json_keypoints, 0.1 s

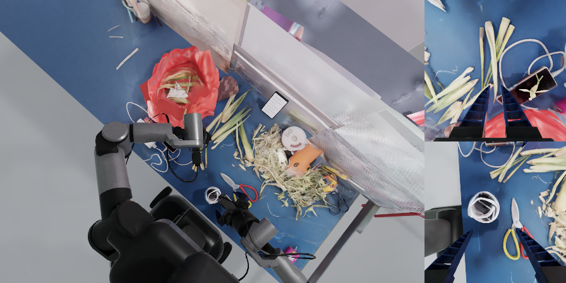R 225 -11 88, 4 46 -89, 99 -11 -1, 101. L 348 269 57, 0 0 -100, -73 68 0, 24. Camera 261 118 1230, 11 8 -99, 65 -76 1
{"right": {"points": [219.8, -66.0, 194.5, 164.6, -4.3, 88.7, 284.7, -17.4, 87.4]}, "left": {"points": [347.5, 268.9, 177.0, 331.7, 284.3, 57.0, 364.1, 254.1, 57.0]}}

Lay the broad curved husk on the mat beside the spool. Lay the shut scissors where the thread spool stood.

{"right": {"points": [265.5, -90.4, 172.7, 208.3, -40.1, 61.7, 329.9, -51.2, 61.1]}, "left": {"points": [347.4, 269.0, 177.1, 331.6, 284.5, 57.0, 364.2, 254.1, 57.1]}}
